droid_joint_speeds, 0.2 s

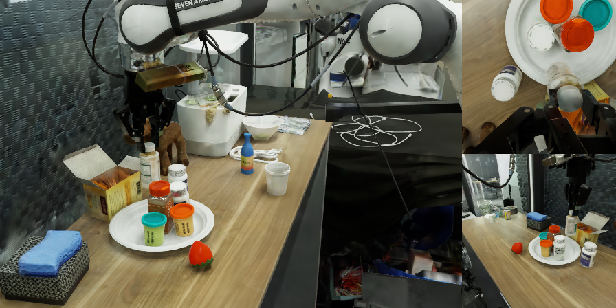R joints -6 27 -8 -79 3 106 21, 681 -145 174, 0 0 -100, 56 83 0, 27. Camera 286 742 569, 22 -89 -40, -97 -24 0

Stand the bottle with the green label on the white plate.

[0.00, 0.01, 0.00, -0.36, 0.01, 0.36, -0.01, 1.00]
